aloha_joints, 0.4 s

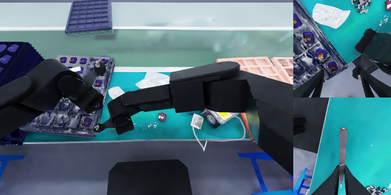R joints -54 -2 104 -74 -49 22 69, 403 106 38, 0 0 -100, 94 33 0, 9. L joints 33 -48 -54 121 52 18 -88, 444 196 202, 13 -11 -98, -64 -76 0, 63. Torso joints 11. Base. Camera 221 22 603, 50 -3 -87, -5 -100 1
[0.578, -0.843, -0.942, 2.116, 0.908, 0.321, -1.537, 0.63, -0.940, -0.032, 1.820, -1.290, -0.851, 0.377, 1.204, 0.09, 0.011, 0.000, 0.000, 0.000]

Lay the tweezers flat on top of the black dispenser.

[0.578, -0.843, -0.942, 2.116, 0.908, 0.321, -1.537, 0.63, -0.947, -0.019, 1.817, -1.300, -0.854, 0.377, 1.206, 0.05, 0.011, 0.000, 0.000, 0.001]
